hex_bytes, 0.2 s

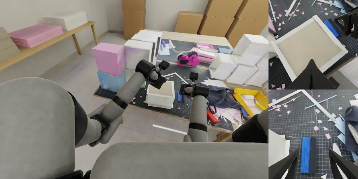R 352 525 505, 20 68 70, 96 -1 -27, 58. L 150 440 479, 48 76 44, 69 0 -73, 0. Base. Camera 604, 0 72 70, 100 0 0

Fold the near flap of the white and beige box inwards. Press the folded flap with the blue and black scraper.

9978886CA7FB8347FB57B800800800800800800FFF800800800
